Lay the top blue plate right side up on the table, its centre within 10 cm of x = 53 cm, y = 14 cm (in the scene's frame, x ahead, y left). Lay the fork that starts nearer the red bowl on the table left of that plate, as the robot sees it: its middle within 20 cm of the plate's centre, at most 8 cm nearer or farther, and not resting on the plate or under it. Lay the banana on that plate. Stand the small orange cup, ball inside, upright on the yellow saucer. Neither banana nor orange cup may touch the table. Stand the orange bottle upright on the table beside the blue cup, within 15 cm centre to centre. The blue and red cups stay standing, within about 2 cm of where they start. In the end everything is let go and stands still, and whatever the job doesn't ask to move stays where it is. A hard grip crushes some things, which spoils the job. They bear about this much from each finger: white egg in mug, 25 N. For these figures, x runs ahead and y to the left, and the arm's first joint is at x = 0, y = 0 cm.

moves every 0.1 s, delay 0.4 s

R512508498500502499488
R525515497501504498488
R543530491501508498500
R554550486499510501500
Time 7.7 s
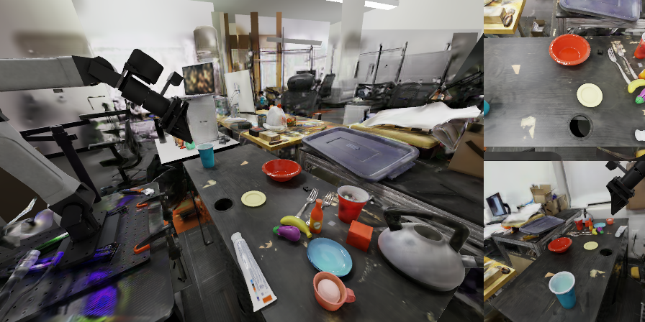C525 R451541385564567538549502413075

R557566480498511503500
R556570476498511503500
R554566472498511502500
R554563470498511502500
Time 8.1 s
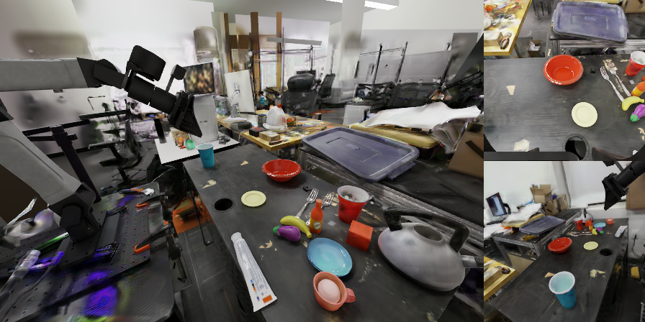C525 R466539385575555537542502409062

R552564466498511502500
R551564462498511502500
R551560458498511501500
R552555457499511500500
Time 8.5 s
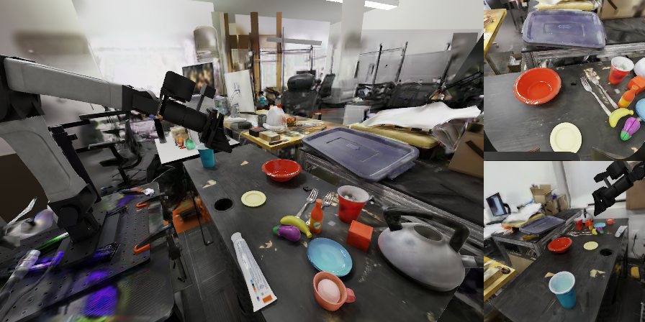C525 R488552378583548528531502405062

R553547455499511498500
R552543453499511496500
R545540456498510497500
R538541459498509499500
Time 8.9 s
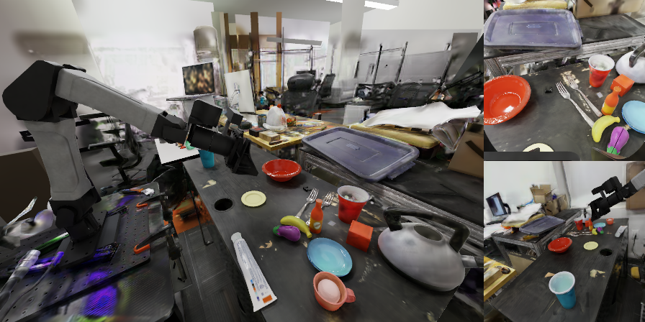C525 R507568366588545517518502402062

R527532469498507500500
R520524476498505500500
R511517485498503500500
R506515490
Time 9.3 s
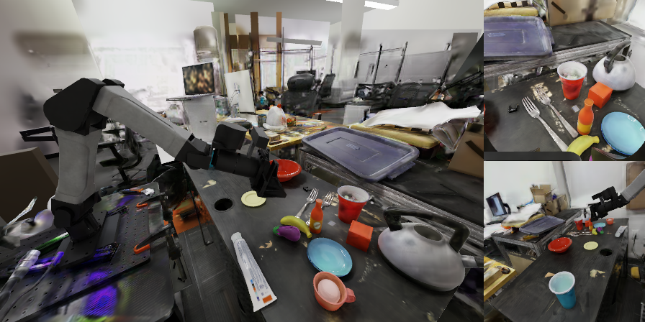C525 R524577353592537507507502400062

R501518493498501503500
R500520493499501504500
R500520493499501504500
R499521493499501504500
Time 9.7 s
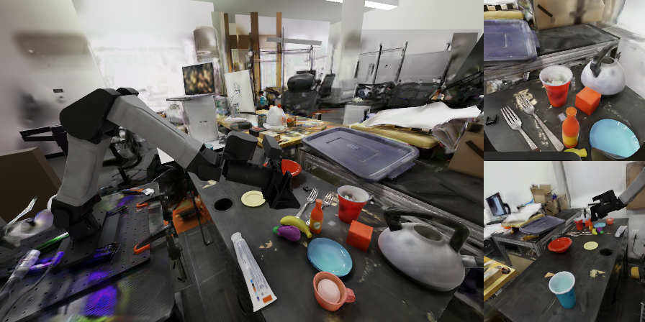C525 R529578349594534504504501400062

R498520495499501504500
R498513497499501503500
R499506499
hold
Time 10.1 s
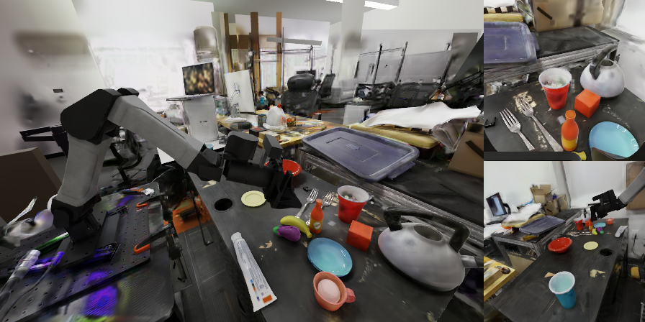C525 R529580348594535504504501400062

hold
hold
R509516499
R519531498500500501500
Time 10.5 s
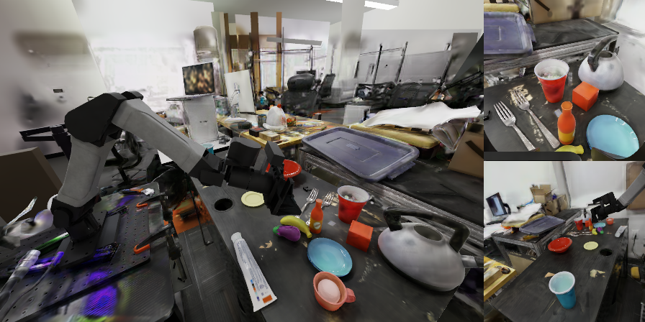C525 R529583347593537503503500400062

R527539498
R529539497
R531523497
R532509498
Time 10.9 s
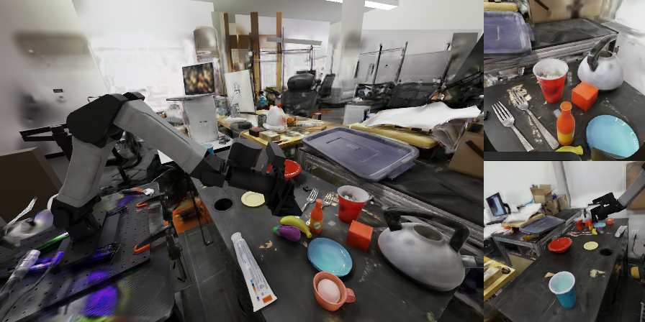C525 R532586347593537503503500400062

R528497499500499497500
R523492500500499497500
R513494500
R506498500
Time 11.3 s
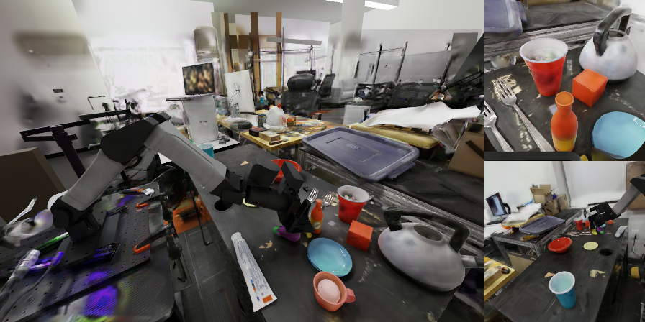C525 R541600346592540502503500400062

R502501500
R501503500
R500502500
hold
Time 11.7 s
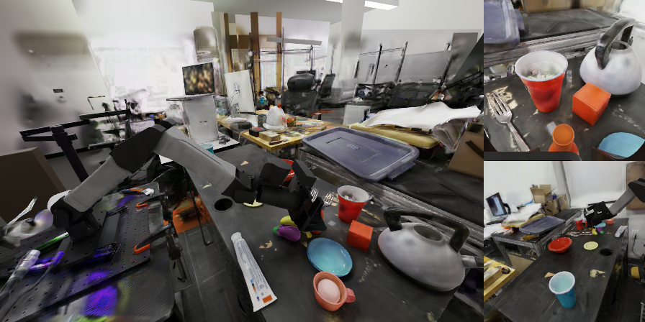C525 R547597346593537502503500400062

hold
hold
R501499501
R501499501
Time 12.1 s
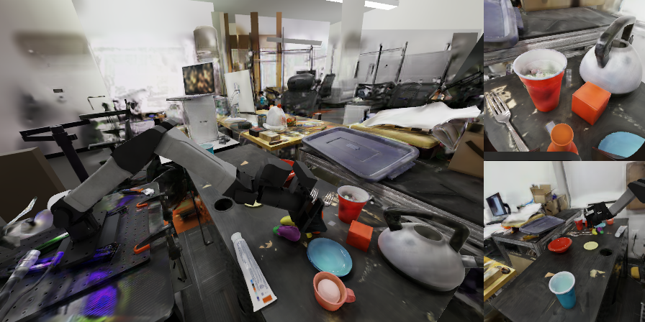C525 R547598346593538502502500400062

R501498501
R500499501
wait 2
R500500500500500499462
R500500500500500499462
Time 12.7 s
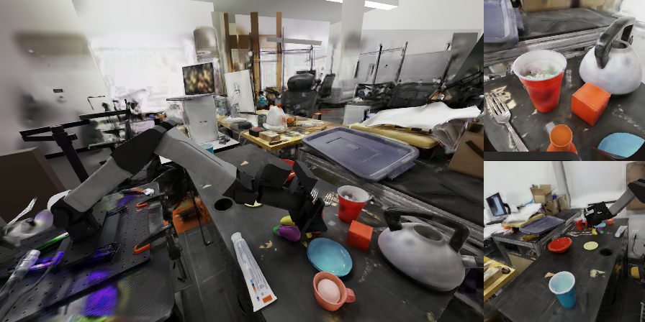C525 R547598346593538502503500400062

R500500500500500500476
R499501500500500500495
R499501500500500500495
R499501500500500500495
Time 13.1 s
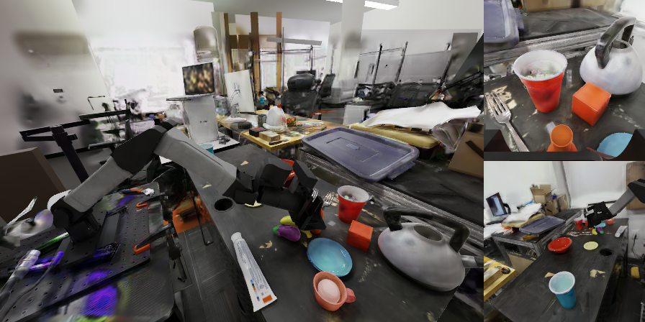C525 R547598346593537503503500400030

R499501500500500500505
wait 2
R499502500
R499502500
R499502500
